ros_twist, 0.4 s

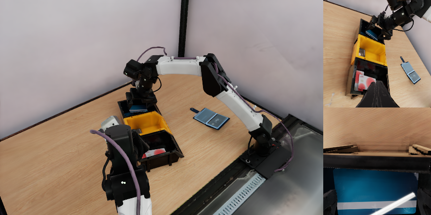R 495 -62 63, 26 15 -95, -34 -91 -24, 84. L 204 171 255, 73 -57 -37, -33 -77 54, 0. Camera -245 431 796, 58 -50 -64, -65 -76 0

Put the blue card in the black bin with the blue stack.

right_twist: {linear: {x: 0.001, y: -0.001, z: 0.001}, angular: {x: 0.00, y: 0.01, z: 0.00}}
right_gripper: {position: 0.093}
left_twist: {linear: {x: 0.003, y: 0.002, z: 0.003}, angular: {x: -0.01, y: -0.01, z: 0.02}}
left_gripper: {position: 0.000}
